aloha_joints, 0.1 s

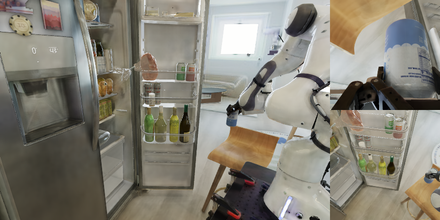R joints -91 26 27 -135 -27 196 -4, 357 -533 889, 49 -40 -78, 64 77 1, 67. Camera 62 631 1266, 56 -77 -31, -80 -59 2
[-1.594, 0.458, 0.464, -2.355, -0.475, 3.420, -0.076, 0.76]

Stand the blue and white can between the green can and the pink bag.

[-1.526, 0.244, 0.498, -2.455, -0.380, 3.337, 0.032, 0.30]
